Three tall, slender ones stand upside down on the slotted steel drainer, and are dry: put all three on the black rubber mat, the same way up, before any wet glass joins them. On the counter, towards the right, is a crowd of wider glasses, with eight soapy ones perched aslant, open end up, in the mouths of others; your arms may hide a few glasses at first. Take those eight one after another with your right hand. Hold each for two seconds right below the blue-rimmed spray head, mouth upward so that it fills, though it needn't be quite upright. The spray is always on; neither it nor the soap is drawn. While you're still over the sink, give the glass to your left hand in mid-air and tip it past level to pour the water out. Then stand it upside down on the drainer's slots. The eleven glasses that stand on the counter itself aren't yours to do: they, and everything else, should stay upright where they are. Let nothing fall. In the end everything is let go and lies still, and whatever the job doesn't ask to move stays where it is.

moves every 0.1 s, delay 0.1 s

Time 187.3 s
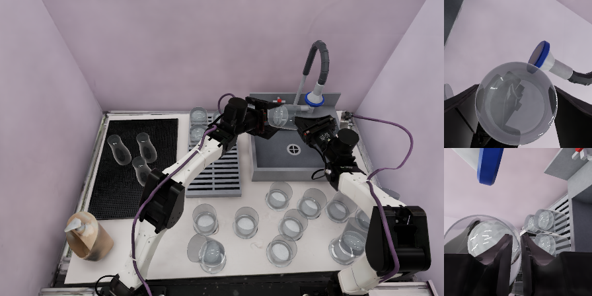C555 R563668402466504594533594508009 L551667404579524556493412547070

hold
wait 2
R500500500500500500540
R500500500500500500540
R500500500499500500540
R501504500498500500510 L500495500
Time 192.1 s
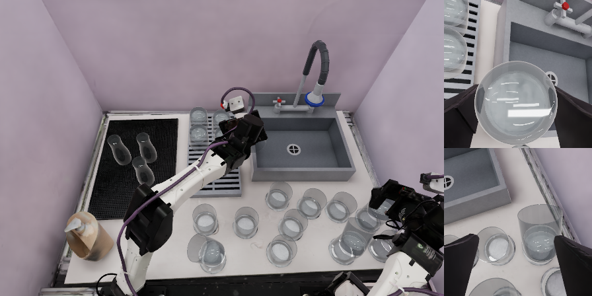C555 R624676335526537589595508469085 L524677397513540591592460505070

R518539494490497493500 L455511484499492523490
R518538500492498493500 L451514483498492525490
R516531505495497493500 L451515483498492526490
R514524506497497493500 L455515483498492524490
R512518506498499494500 L461517488498493521490
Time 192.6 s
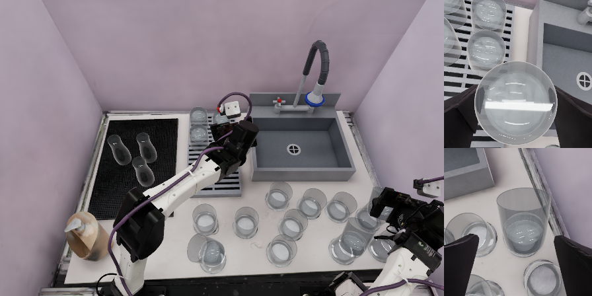C555 R630687334527545585595500470085 L512680393499541591597480510070

R509514506499499495500 L468520492498494518490
R507513505499500496500 L472523493498495516490
R506514504498500497500 L474522495499495514490
R504514504 L477516496499495511490
R502513503 L480512498500495509490
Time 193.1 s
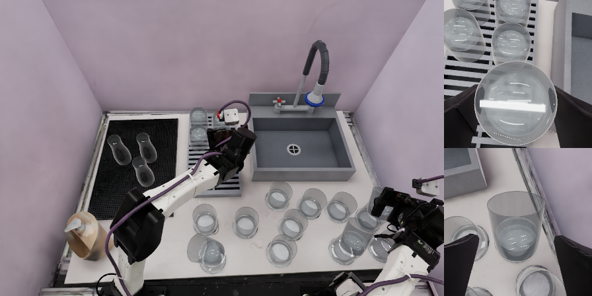C555 R633689335529544585595496470085 L507686391492542591599493512070

R502513501 L483511499500495508490
R501513500 L484514499500496507490
R501513500 L484518499499496508490
R501513500 L483522499498496508490
R501511500 L484520498498496508490
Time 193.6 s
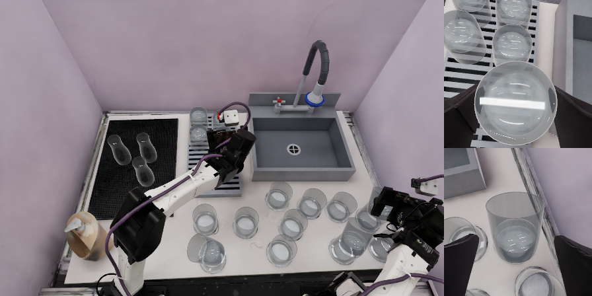C555 R633690336529544585595495470085 L506686392492540591599493512070

R501506501 L485519498498496508490
L484519497497496509490
L484518497497496509490
L484518497497496509490
L484519497497496509490
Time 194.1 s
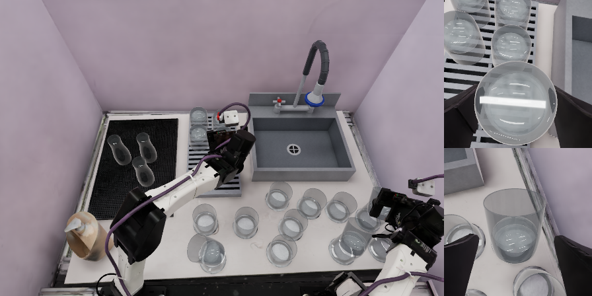C555 R633692336529545585595494470085 L506687392492539592599492512070

L485517497497497508490
L489513498497497506490
L493508499498498504490
L495504500
L497505500
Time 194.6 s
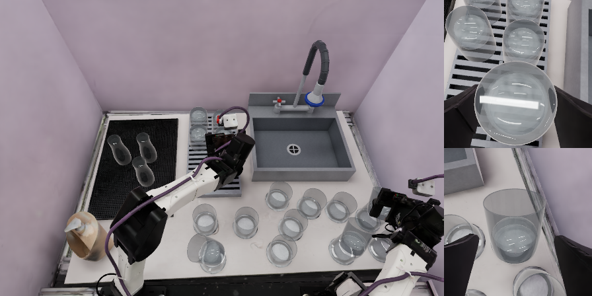C555 R633692336529545585595494470085 L503690391487539591599498515070

L498505500
L499504500
L499502500
hold
L501497501
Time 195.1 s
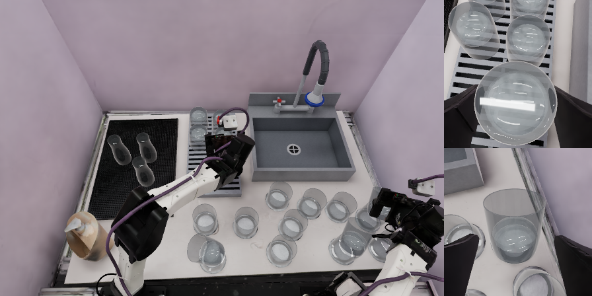C555 R633692336529545585595494470085 L502692391485541590599501516070

L502497501
L502497501
L502497501
L502497501
L502497501
L502497501
R501503503 L502504503
R503507506 L503511506
R505513513 L504524511
R508513517 L506532515502501499490
R510510519 L506535515
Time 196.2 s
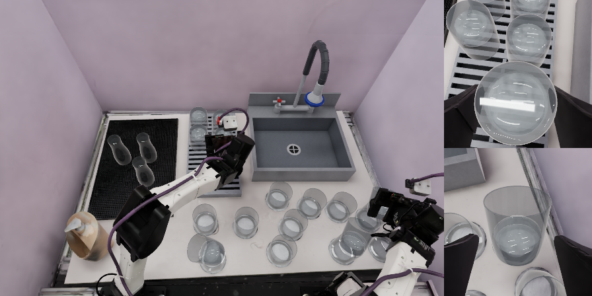C555 R633697338527547584596495472085 L502694392485541590599501516070

R510501514503502498500 L505526510
R511498514504503497500 L504522506
R510498514504502497500 L504518504502502499490
R509501515503502497500 L504518503502502499490
R509502513503502498500 L503521502
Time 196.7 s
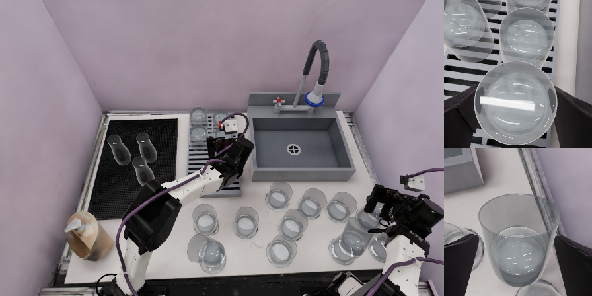C555 R634701343526548584596495473085 L503702396484539591599501517070

R508500512503502498500 L502521501
R508497510504502498500 L501518501
R507497510503502498500 L501515500
R507498509503502498500 L501515500
R506499509503502498500 L500516499
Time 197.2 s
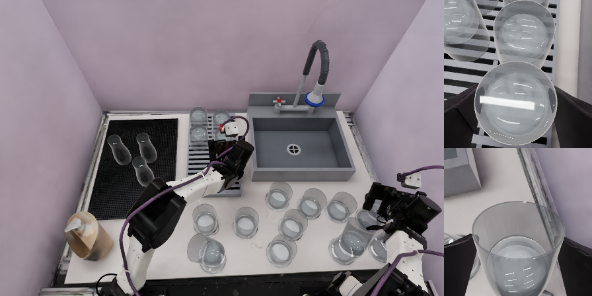C555 R636704346527548584596495472085 L504706397484538591599500517070

R506497507503502499500 L500515498
R505495505503502499500 L499513497
R505493504503502499500 L500510498
R504493503503502498500 L500509498
R504493503503501499500 L500509498
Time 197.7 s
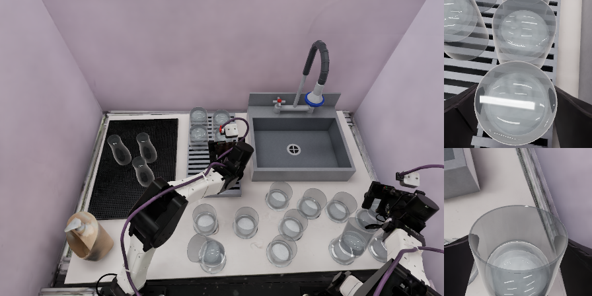C555 R636705347527548584596495472085 L504708397484538591599500517070

R504494503 L500509498
R503495502 L500508498
R502496502 L501506499
R502497501 L501503500
R501498500
